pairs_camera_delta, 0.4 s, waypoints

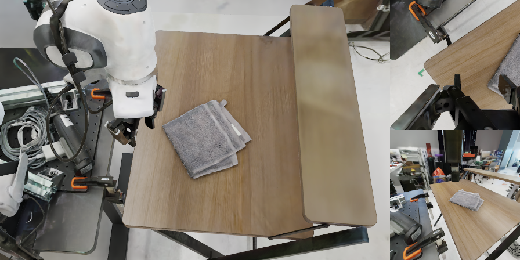R -116 6 817, -4 55 83, 62 -64 45, 55. Camera 894, 0 -50 -86

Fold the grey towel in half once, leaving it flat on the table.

position x=+58 y=+3 z=+81 rotation rx=+2.0 ry=+10.8 rz=+14.1 grip=-10
